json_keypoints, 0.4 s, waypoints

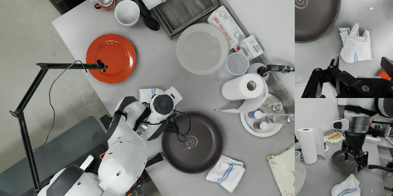R 464 135 201, -2 0 -100, -76 65 2, 85. Camera 411 138 1473, 3 4 -100, 83 -56 0
{"arm": {"points": [466.3, 134.2, 320.9, 503.4, 100.7, 199.9, 423.8, 168.4, 201.9]}}

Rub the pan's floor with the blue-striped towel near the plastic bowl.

{"arm": {"points": [488.4, 150.7, 287.7, 531.7, 122.4, 167.5, 444.2, 179.7, 168.0]}}
